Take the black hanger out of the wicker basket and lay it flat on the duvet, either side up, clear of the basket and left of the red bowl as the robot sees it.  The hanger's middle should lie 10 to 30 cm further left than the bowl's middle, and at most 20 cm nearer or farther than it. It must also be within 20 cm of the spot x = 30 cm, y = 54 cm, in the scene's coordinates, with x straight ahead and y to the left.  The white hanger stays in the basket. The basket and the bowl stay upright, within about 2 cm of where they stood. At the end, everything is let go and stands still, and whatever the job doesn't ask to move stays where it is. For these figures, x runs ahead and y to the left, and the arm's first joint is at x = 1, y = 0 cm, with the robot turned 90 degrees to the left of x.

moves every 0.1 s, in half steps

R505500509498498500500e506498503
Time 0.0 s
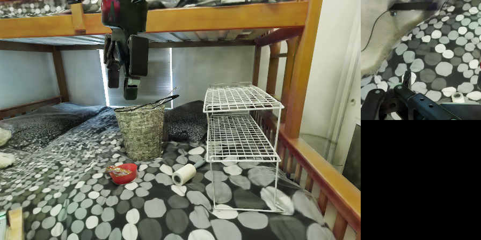C517 R469517347484599502442489581088e368445303

R515502532494496497500e523496509
R530504572489490493500e550490520
R547506624481486488500e580486539
R557510675474480481500e606486566
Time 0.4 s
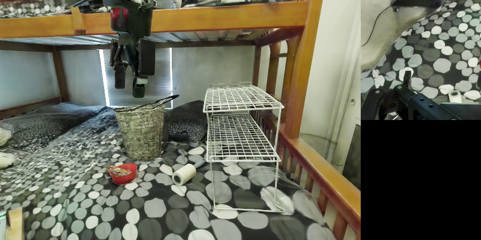C517 R471518358487599498437494578088e374444305

R554518729469476474500e620488600
R536526776469470468500e620496634
R526520706477478475500e588500612
R499526729479476472500e572510633
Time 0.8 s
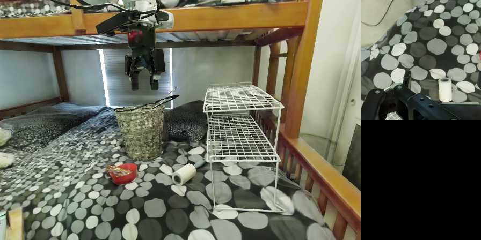C517 R472522394502599484426512567088e387443319

R470528758486472464500e552522647
R474516700491480471500e534520614
R428528736493474469500e520530631
R394538752498470466500e503540643
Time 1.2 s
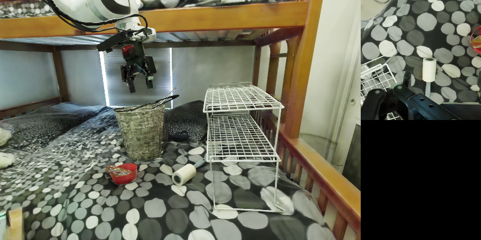C517 R462528428519596482420526554088e392446336

R419526694499478472500e496534612
R376534712501474470500e474544624
R350538715505472468500e456550624
R335540705509470469500e445554619
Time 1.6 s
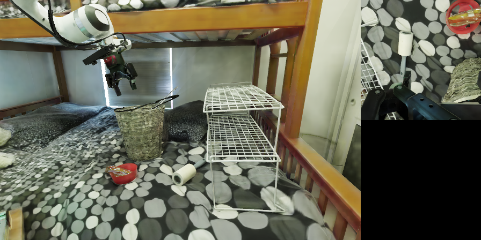C517 R439534459534593488416536542088e388451351

R349536671509474473500e445552601
R399524618506484481500e458542574
R462506568505494487500e477528546
R508490535503500490500
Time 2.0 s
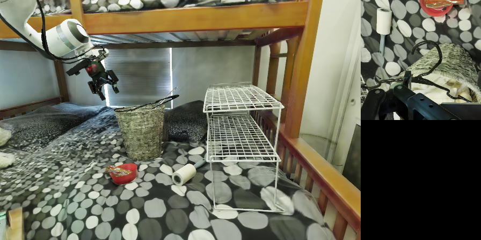C517 R419541476542591494415541534088e382456362

R528482519503502494500
R525482511
R515486510
R509490509
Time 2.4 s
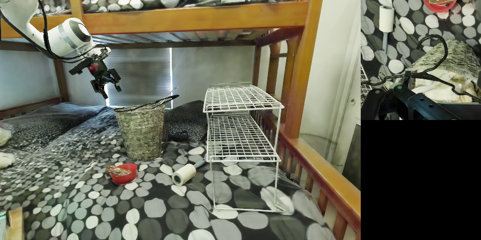C517 R422539477543590495416542535088e382456363

R507494507
R506496505
hold
hold
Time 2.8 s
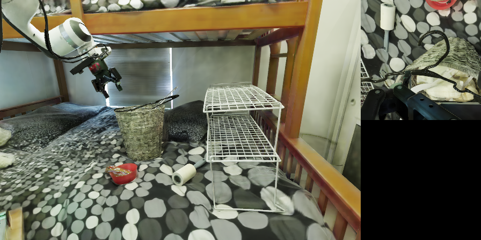C517 R423538478544590495417542536088e382457363

hold
R498498496
R498498496
R500498496
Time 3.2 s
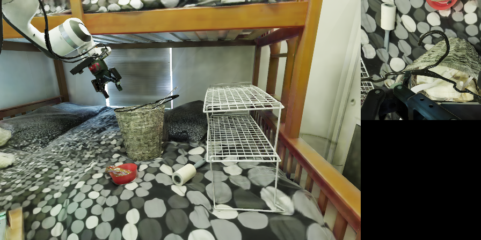C517 R422538478544590495417543535088e382457363

hold
hold
hold
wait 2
R494510495500500500460
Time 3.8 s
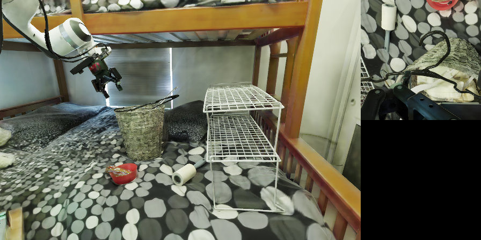C517 R423538478544590495417543535087e382457363

R493520493500500500460
R491546487502500502460
R492570483502500502460
R493562487504502502469
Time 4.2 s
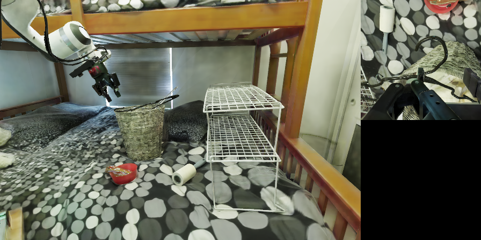C517 R422543477544590494416543533053e382457364

R501564490504502502478
R509558493506504503487
R511556495506504501500
R509546495508504501500
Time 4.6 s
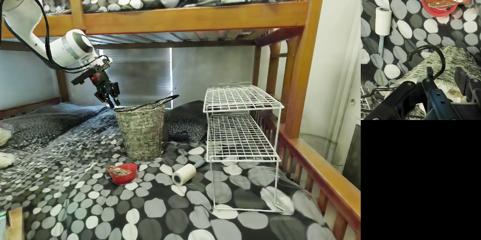C517 R423551475543590493416543532035e382458365

R508540497508504501500
R510534499508504501500
R510532499508504501500
R510530499508504501500
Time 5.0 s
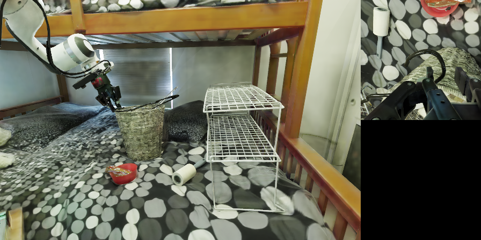C517 R424554475543590493416543532035e382458365

R510528499506504501500
R508528499506506501500
R508528501508504501500
R508524501508504501500
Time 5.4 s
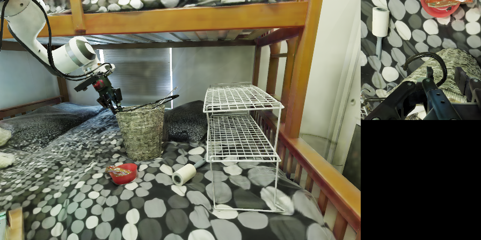C517 R425557475544590493416543532035e382459366

R508522501508504501500
R506516501508504501465
R504514500508504501465
R502512500506506503467
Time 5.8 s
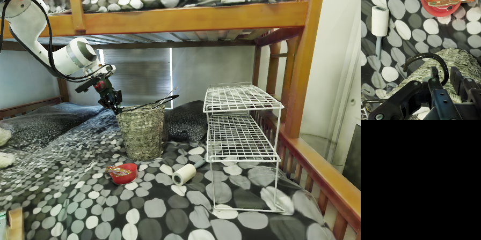C517 R426558475544590493416543532019e382459366

R500512500506506503477
R500512500506506503486
R500512500506506503492
R500512500506504503492
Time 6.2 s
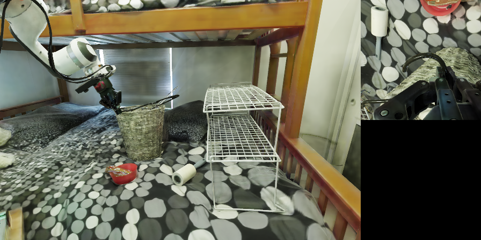C517 R426558475543590494416543534008e382459366

R498510498504502502492
R498508496
R499504494
R499504494
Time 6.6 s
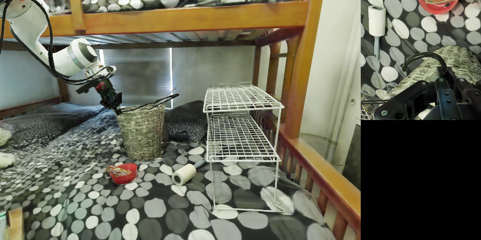C517 R426559476543590495416542535008e383459366

R499504494
R499504492
R499502492
R499502494
R499502494
R499502494
R499502494
R499502494
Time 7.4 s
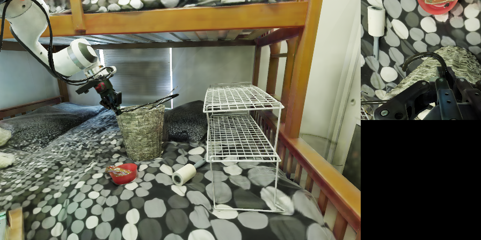C517 R426559475542590495416541535008e383459366

R501500494
R500500496
R501488494504500502492
R503474492508500505492
R505442489519500510492
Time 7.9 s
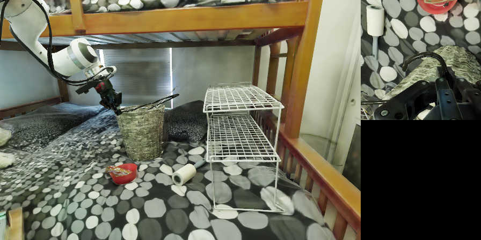C517 R426559475542591497416540536008e384458364

R506412485528500517492
R498390482538500524492
R486380476541498529492
R467386470541492529492
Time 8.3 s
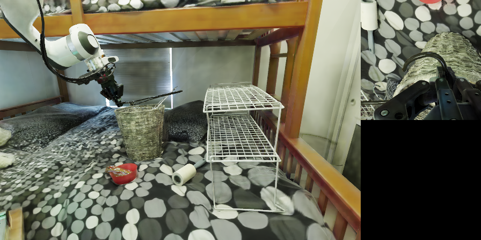C517 R428547474533593513413525543008e386451353

R450396464541488531492
R426422458531482526492
R412444454524480521492
R406458454518478516492
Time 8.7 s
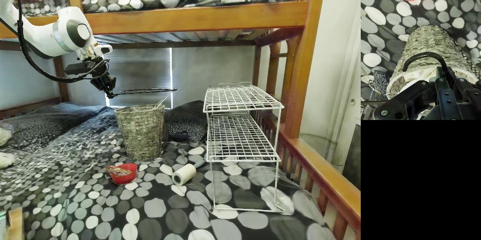C517 R419537468522593528409509541008e386445337

R404472455511476513492
R404478455507476511492
R406480458505474511492
R406480460503474508492
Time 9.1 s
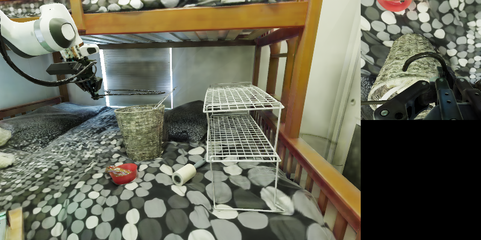C517 R406537460515594532405504532008e385443326

R408480458503474508492
R410480458501474506492
R410482458501472506492
R410482456501472506492
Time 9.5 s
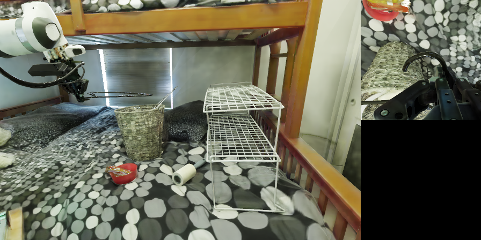C517 R393539453510594532402503521008e385443319

R410484456501472508492
R410486454499474508492
R412490454499474508492
R412490456499474508492
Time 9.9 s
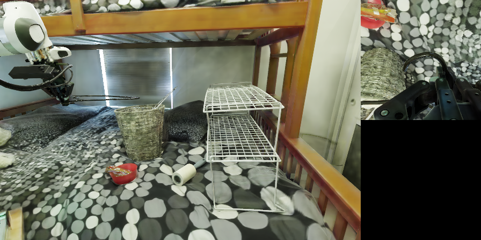C517 R381541445505595531401502511008e385443312

R418494459499474508492
R425492464499476506492
R437492471499480506492
R446488480501482506492
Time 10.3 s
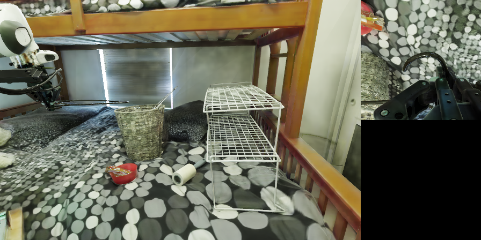C517 R371544438502596529400502502008e386443308

R453486487501484508492
R462482494503488508492
R468480501503488506492
R470478503503490506492
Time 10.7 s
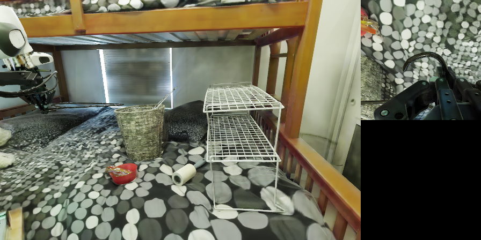C517 R367545435501596528400502498008e386443307

R470480503503490506492
R469480505503490506492
R469480505503490506492
R469478505503490508492
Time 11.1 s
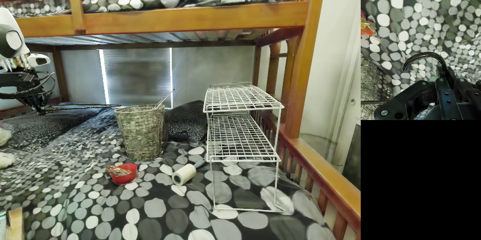C517 R365547434500596528400502496008e386443306

R473476507503492508492
R479474510503492506492
R483472512503494506492
R482472514503494506492
R482472514503494506492
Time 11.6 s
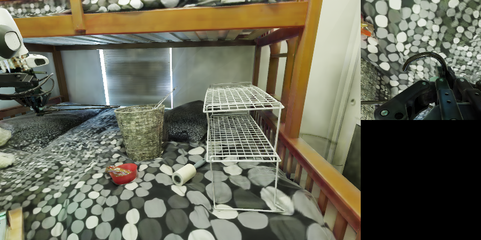C517 R364547433500596528400501495008e386443306

R482472514503494506492
R486474515503494506492
R493480513
R499488510
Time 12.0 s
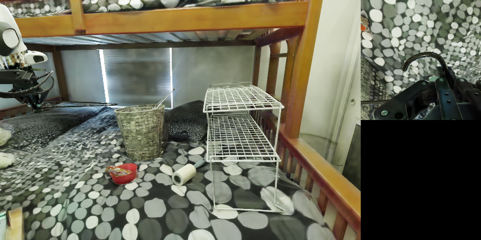C517 R362544434496595530400499492008e387443305

R501496506
hold
R500504500
R500506500
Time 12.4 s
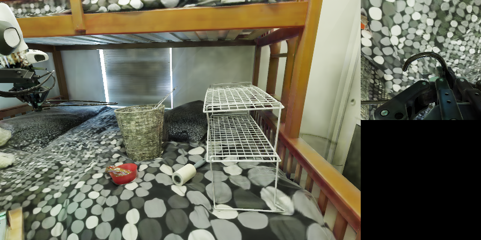C517 R362543435496595530400498492008e387444305

R500506500
R502506500
R502504500
hold
hold
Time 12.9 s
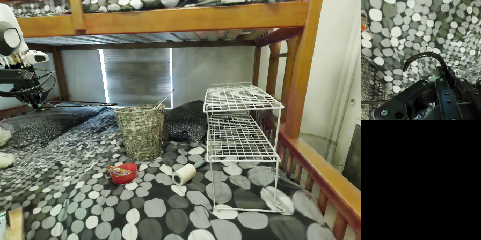C517 R362544434496596529400498492008e387443305

hold
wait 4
R500516500
R498532500
R498560502500498500492
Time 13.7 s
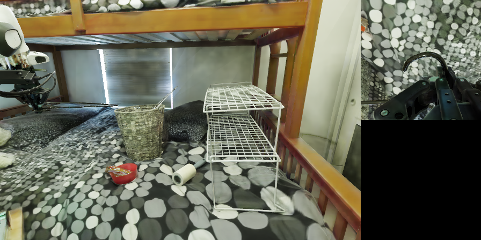C517 R362545435496596528400498492008e387443307

R496584504
R496596504500496500492
R496604502
R496604502
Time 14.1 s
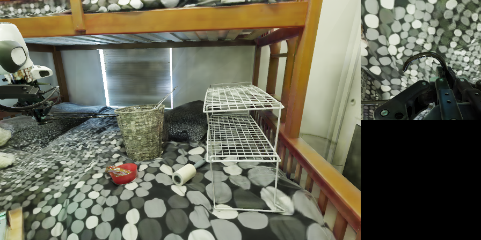C517 R362558435496596526400499491008e385443315

R496604502502496500492
R496576500
R496576502
R494578501
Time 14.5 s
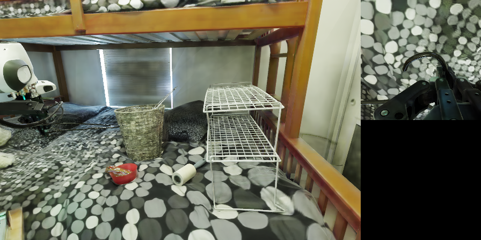C517 R362571436496597525401499490008e382443326

R494590499504496502492
R494572497
R496578498
R496580500
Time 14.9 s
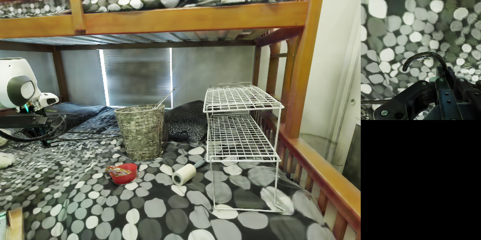C517 R361583436495597525401498489008e380445336

R494590499502498500492
R496572498
R496576500
R494578503
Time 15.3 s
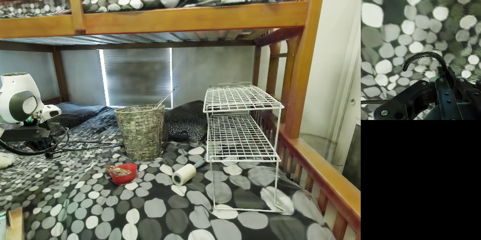C517 R362595435496597524401499488008e376448347

R491588507
R491570507
R495572508
R497566510
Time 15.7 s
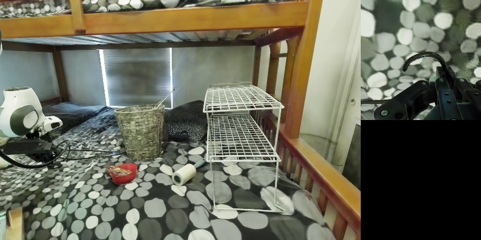C517 R361606435496597524401499488008e373454357

R497560508
R495554508
R495546508
R493532507
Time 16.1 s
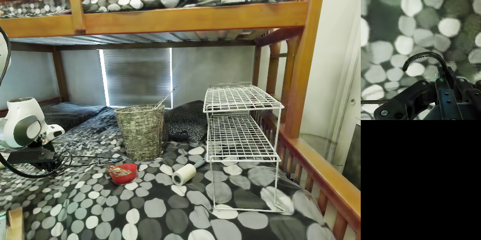C517 R361615435497597524401499488008e372459365

R493524505
R493518505506498503492
R494518501
R494520499
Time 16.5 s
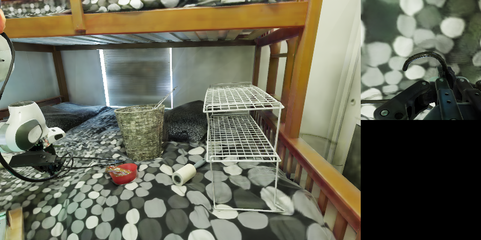C517 R361618436497597525401500488008e371462368

R494522497
R492522497
R492516497
R492512497
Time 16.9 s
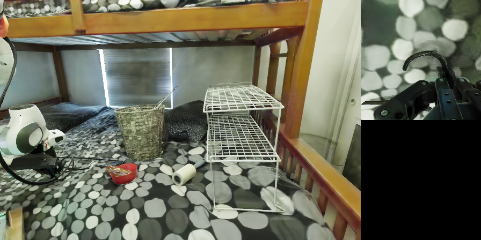C517 R361620436497597525401500488008e371463370

R492508495
R494504495
R494502495
R494502495
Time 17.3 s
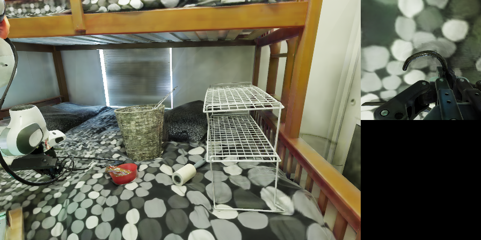C517 R361621436496597525401500488008e371464371

R494502495
R494500495
R497500494
R497498494
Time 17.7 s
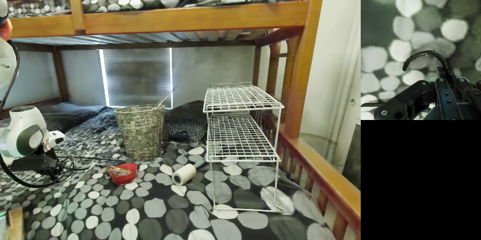C517 R361621436495596526401499488008e372464372

R499498494
R499498494
R500498496
R500498496
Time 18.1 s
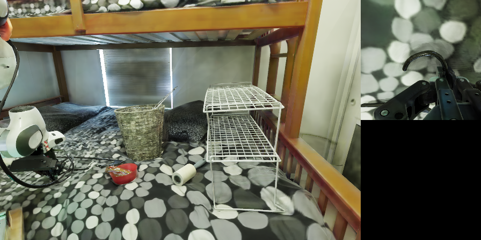C517 R360621436495596526401499487008e372464372

R500498498
R502496498
hold
hold
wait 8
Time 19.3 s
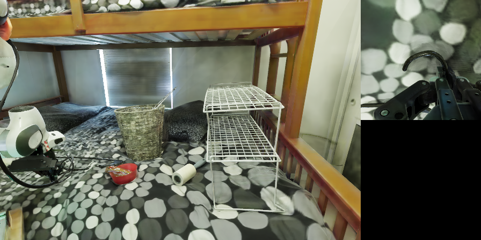C517 R360621435495596526401499487008e372464372

R500498502498500500519
R500498502498500500519
R500498502498500500518
R500500502500500500510
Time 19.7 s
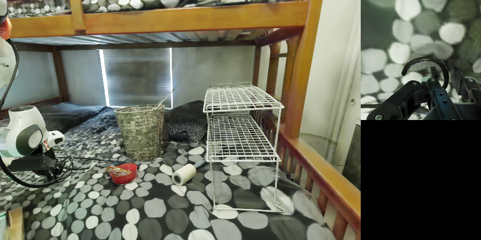C517 R360621435495597526401498487026e372464371

hold
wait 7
R500490500
R500476496
R505440494500500500540
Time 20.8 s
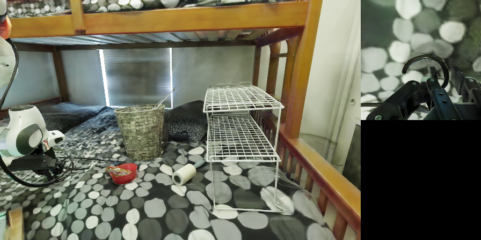C517 R360620436495597526401499487028e373463370

R507406493500500500540
R509376493500500500540
R511356491500500500540
R511350493500500500540
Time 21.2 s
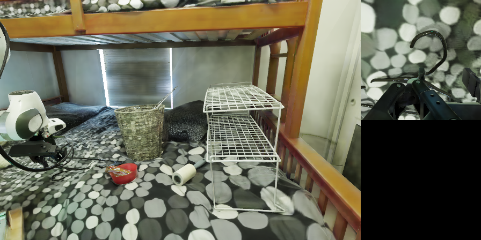C517 R362605438496597525401499487060e375454358

R509350493500500502533
R505358494500500502524
R502366496500498502516
R502394496502498500507
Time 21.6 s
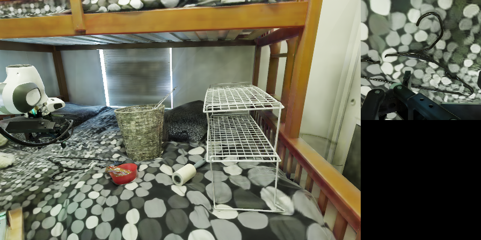C517 R364585439495597525401498488088e379446341

R500420498
R498454498
R496480496
R494494495
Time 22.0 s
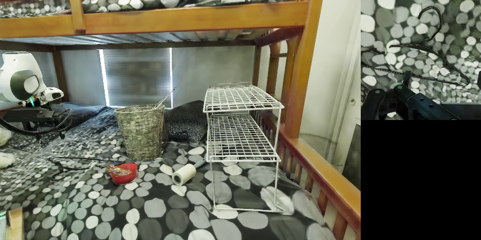C517 R365577439495596526401499487088e381444333

R494500495
R494500497
R494500497
R494500497
R494498499
R494498499
R494498499
R494498499
R496498500
hold
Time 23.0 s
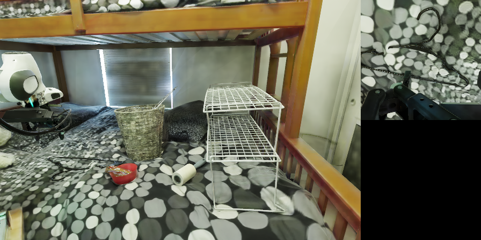C517 R364577439495597526401499487088e381444333

hold
hold
hold
hold
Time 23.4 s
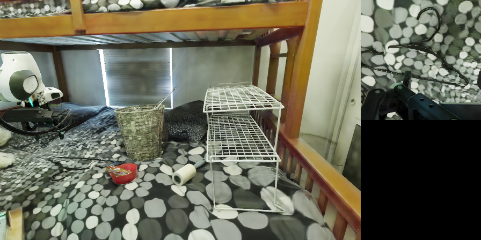C517 R364577439495597526401499487088e381444332

hold
hold
hold
hold
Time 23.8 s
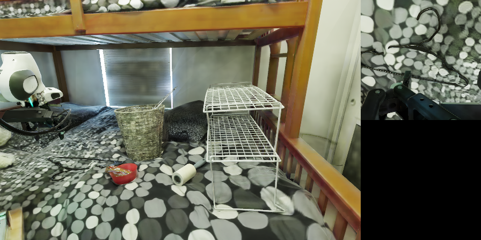C517 R364577439495597526401499487088e381444332

hold
hold
hold
hold
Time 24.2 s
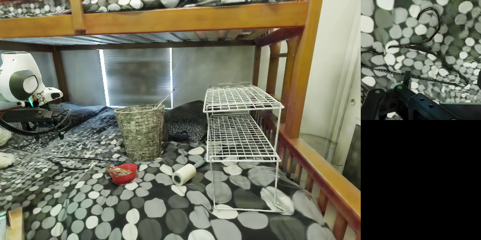C517 R364577439495597526401499487088e381444332

done
